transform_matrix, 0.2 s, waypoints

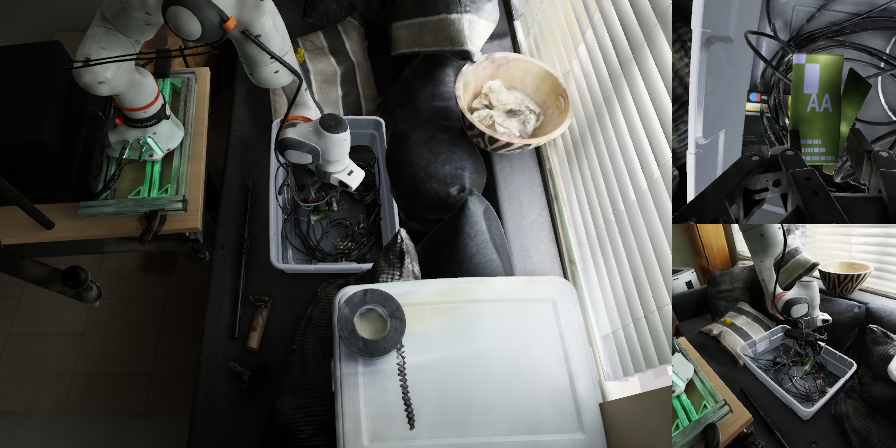R 487 -219 -103, -4 -14 -99, -15 98 -13, 38. Camera 472 -891 1128, 2 45 -89, 100 -6 -1
matrix: -0.987 -0.153 -0.043 0.487 -0.146 0.980 -0.137 -0.219 0.063 -0.129 -0.990 -0.103; gripper: 0.038

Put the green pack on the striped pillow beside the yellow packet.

matrix: -0.959 -0.280 -0.042 0.522 -0.272 0.952 -0.139 -0.167 0.079 -0.122 -0.989 -0.104; gripper: 0.000
